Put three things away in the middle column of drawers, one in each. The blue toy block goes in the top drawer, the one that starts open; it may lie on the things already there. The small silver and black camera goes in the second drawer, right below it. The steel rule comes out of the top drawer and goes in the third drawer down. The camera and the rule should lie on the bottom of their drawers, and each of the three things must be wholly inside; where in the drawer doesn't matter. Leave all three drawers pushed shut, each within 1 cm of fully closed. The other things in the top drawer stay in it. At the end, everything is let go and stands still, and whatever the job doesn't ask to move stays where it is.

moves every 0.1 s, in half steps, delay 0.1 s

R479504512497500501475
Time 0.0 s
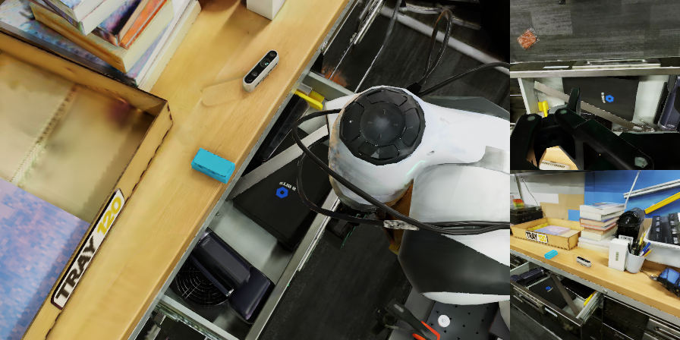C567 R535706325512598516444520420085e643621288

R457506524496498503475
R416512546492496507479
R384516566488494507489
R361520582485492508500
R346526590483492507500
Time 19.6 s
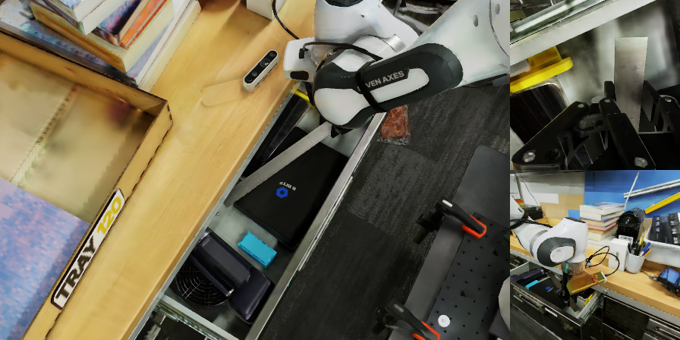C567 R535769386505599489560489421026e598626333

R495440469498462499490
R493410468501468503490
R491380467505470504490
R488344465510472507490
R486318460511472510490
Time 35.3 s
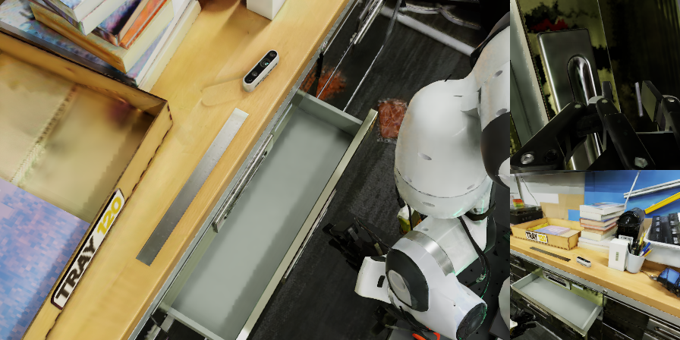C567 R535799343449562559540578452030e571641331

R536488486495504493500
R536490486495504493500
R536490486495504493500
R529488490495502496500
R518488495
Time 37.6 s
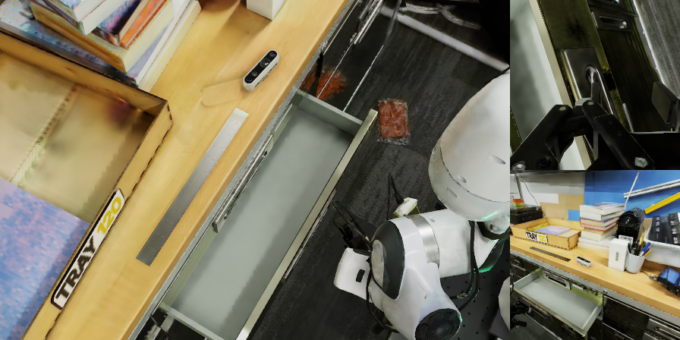C567 R540785341480575563543565437050e588626319

R480314561483510472500e694444382
R474320587475498477500e676464405
R471324611470490479500e654478429
R469328625467484482500e628488455
R463330629464480483500e598494480
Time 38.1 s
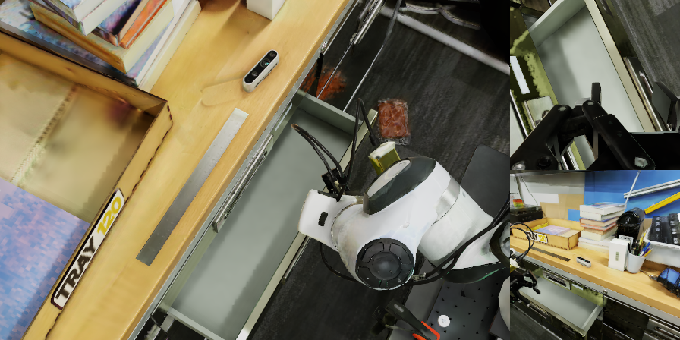C567 R535757351498583556547550427050e613617305

R456334630459476483500e566498505
R450338627459474485500
R439362626456470486500
R427386625452466488500
R408438618451460496500
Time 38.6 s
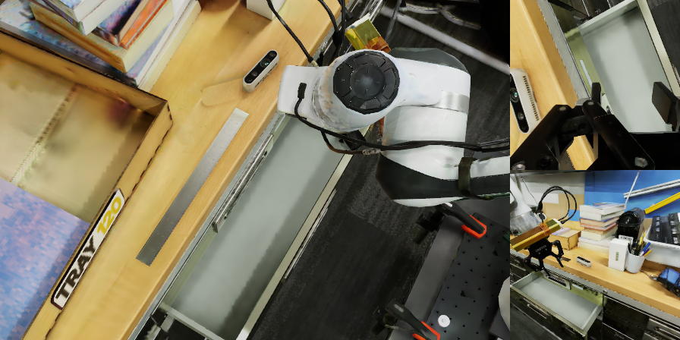C567 R528732373499592538555532423050e624616304

R392484615451458505500
R392520597456460508500
R398538584461464508500
R419538559471472504500
R436528540479476503500
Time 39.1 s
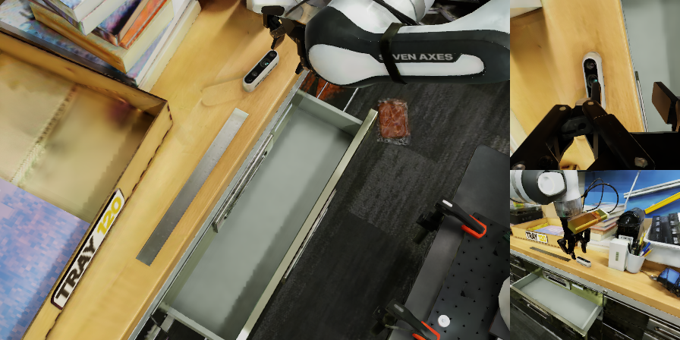C567 R511723396486599509570517431050e609619318

R460516519487484500500
R479506503489488499500
R491500496493492497500
R500498491493492497500
R503500490493494497500
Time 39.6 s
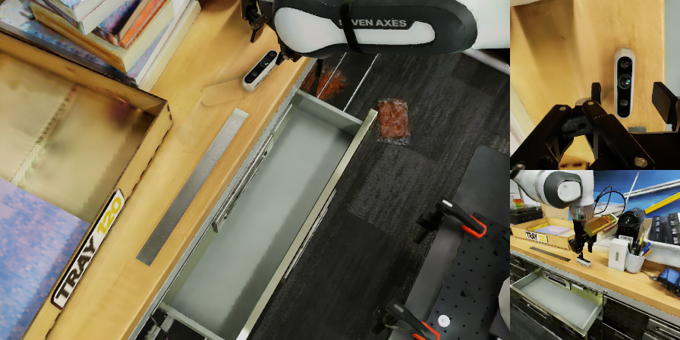C567 R504726401483599503574515434050e600622324

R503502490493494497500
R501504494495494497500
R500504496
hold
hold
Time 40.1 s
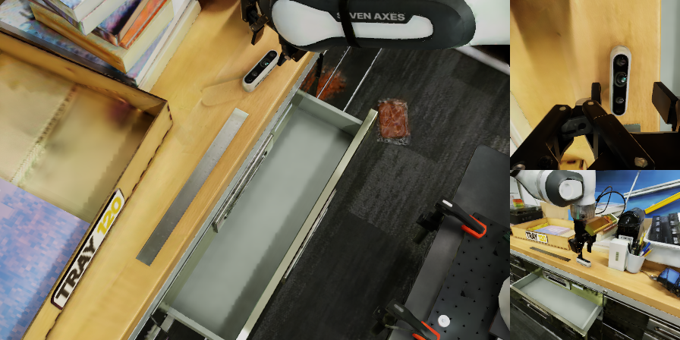C567 R505726400485599500576512436050e600622325

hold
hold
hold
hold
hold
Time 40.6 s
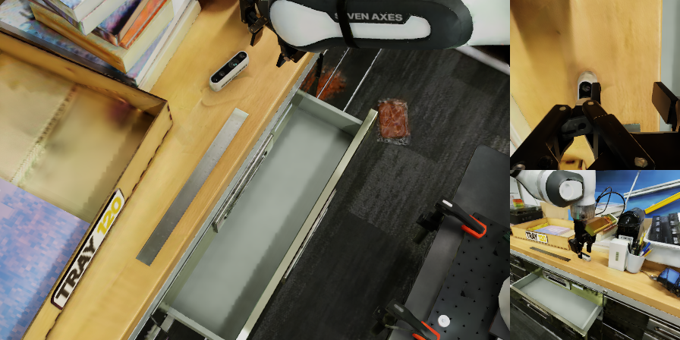C567 R505726399485599500576511436050e600622325

hold
hold
hold
hold
R470500499498506504500
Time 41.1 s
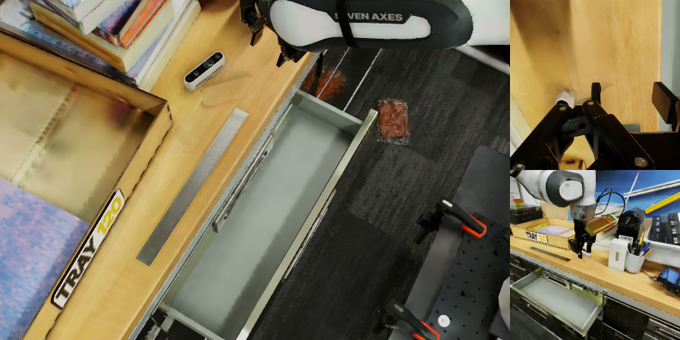C567 R505726399485599500576511436050e599623325

R439500497496510505500
R395504496492518507500
R360510497489522508500
R361522498489522508500
R375532502490520506500
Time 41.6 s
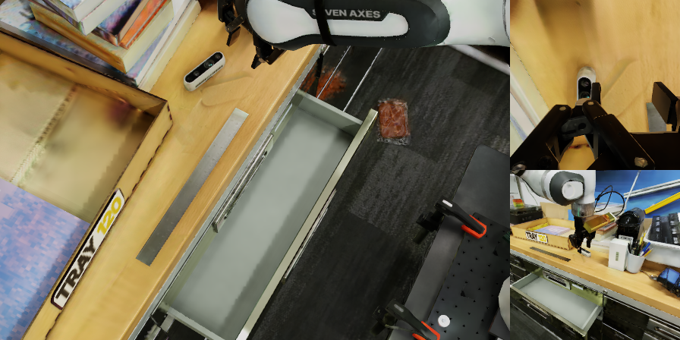C567 R492725398480598497571513431050e594625327

R411554506494514504500
R440570509497510501500
R462568510498508499500
R471560510502508501500
R475538510501506503500
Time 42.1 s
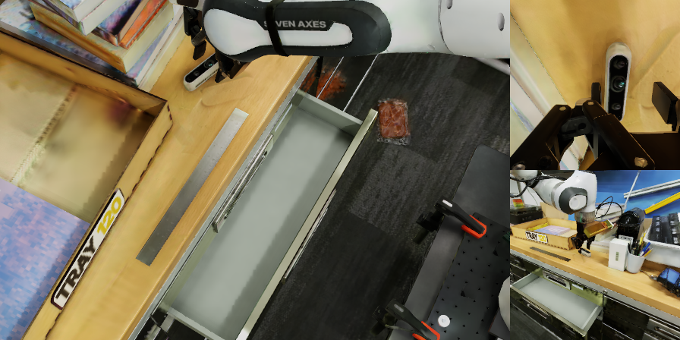C567 R479734397479598494568510427050e583632331

R480520508503506504500
R483506507503506504500
R485500508503506504500
R488502507503506504500
R488504506503506504500
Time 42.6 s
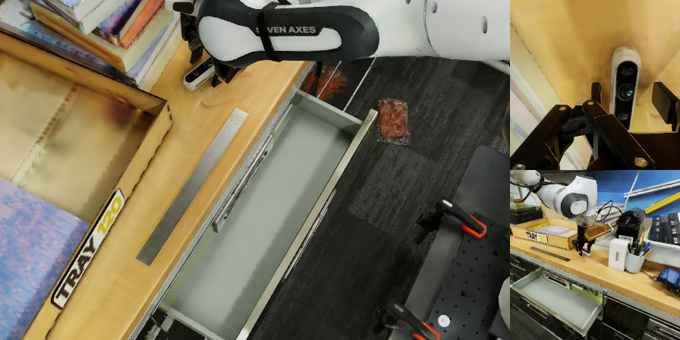C567 R478738397479598494568510427050e581634332

R491506505
R496506505
R502504505
R505502504
R505500504
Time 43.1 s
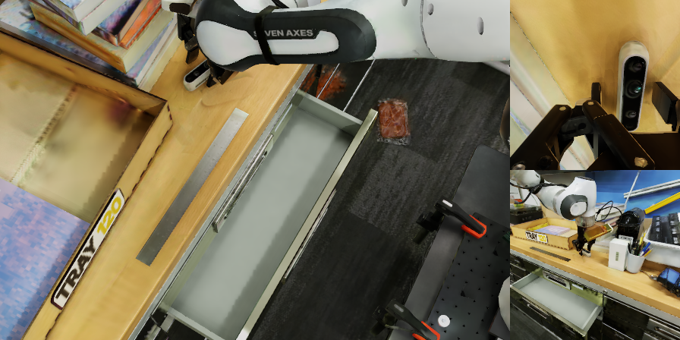C567 R476738397478597495565512425050e581634333

R504498502
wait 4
R504498500
R504498500
hold
hold
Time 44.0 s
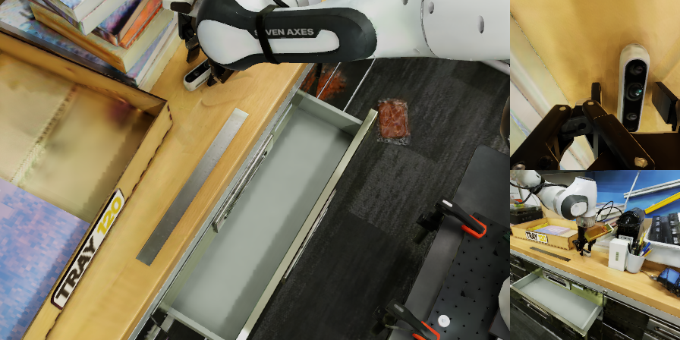C567 R476738398478597496565512425050e581634333

hold
R503498499500500500460
R503498499500500500460
R503498499500500500460
R503500499500500500464
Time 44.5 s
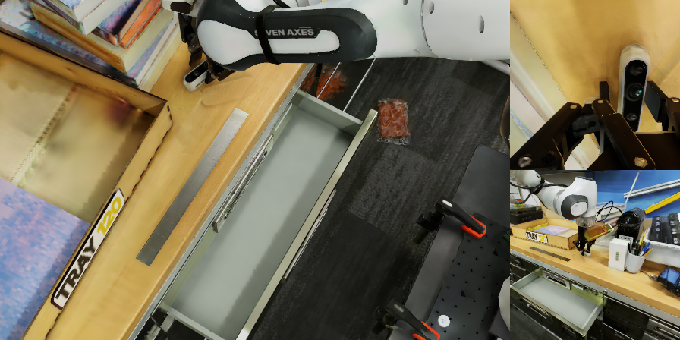C567 R476738398478597496566512425032e581634333

R503500499500500500474
R503500499500500500476
R503500499500500500476
R503500499500500500476
hold
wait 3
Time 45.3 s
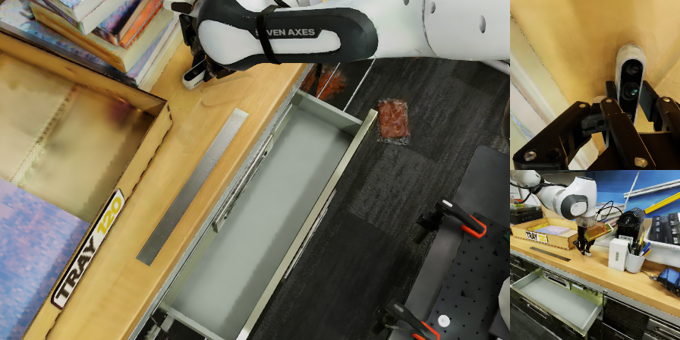C567 R476738398478597496566512425024e581634333

R506470501
R512442503
R529420496500506500490
R546408487499512497490
R575430463502526496490
R597458442503538495490
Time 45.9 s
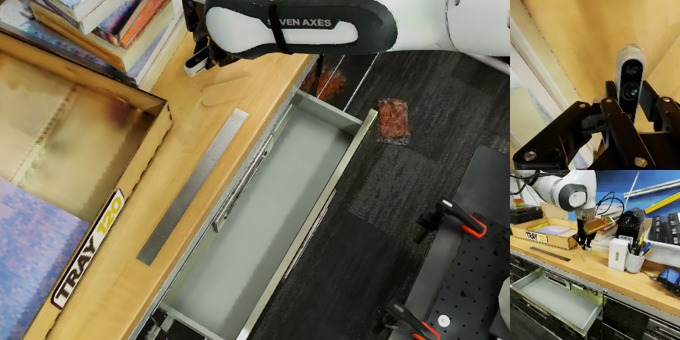C567 R479728399476597499563514423024e586630330

R624486417507554495490
R638500402511566496490
R650506390513574500490
R658504387513576502490
R650508395513574502490
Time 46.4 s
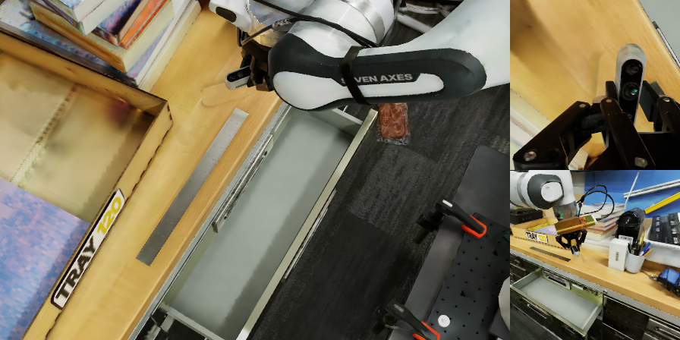C567 R500726386483598513532518407024e604620319

R636512406512572503490
R600544430513568504490
R571572454513564504490
R535616483513562502490
R505650503511560501490
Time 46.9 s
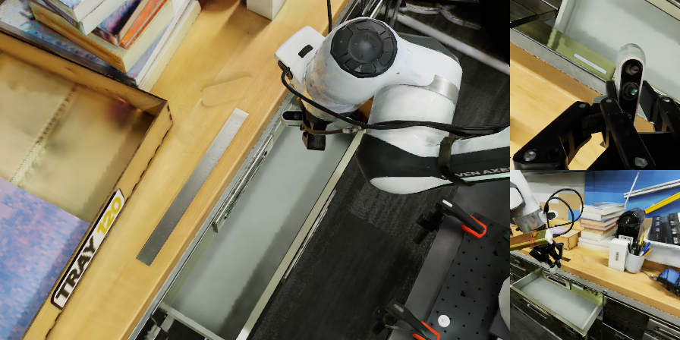C567 R521734371492596527491526404024e620617309

R483662516508552502490
R470668521505546503490
R466658524503536504490
R463642527502528505490
R461632530503522508490
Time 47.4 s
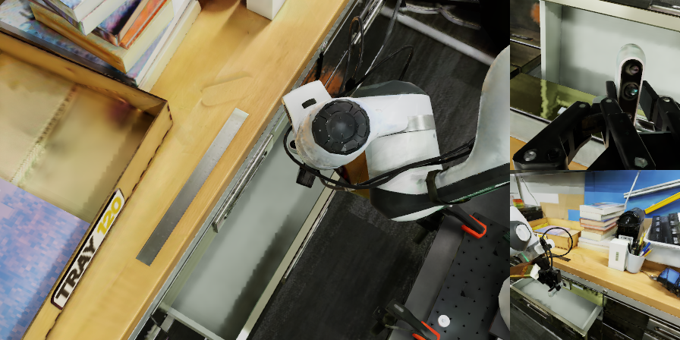C567 R524761369499594534464531412024e604620317

R465628532503518508490
R468618534503516508490
R470608530504512506490
R470592530506510505490
R471580528506510505490
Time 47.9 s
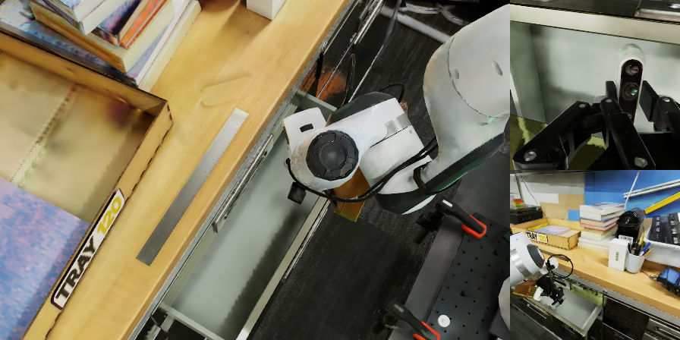C567 R523781369498594534455529415024e588628328

R473574529506508505490
R475570528506508505490
R477564529507506503490
R477560529507506503490
R476544531505506503490
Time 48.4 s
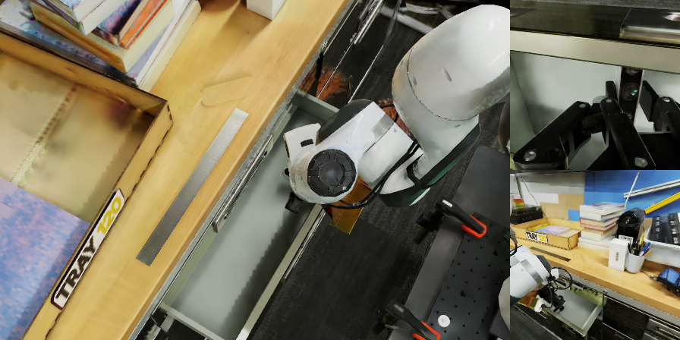C567 R523793369497594535452529417024e579635332

R476530531506504501490
R476516531506502501490
R478510532506502501490
R479506530506502501490
R481506531506502501490
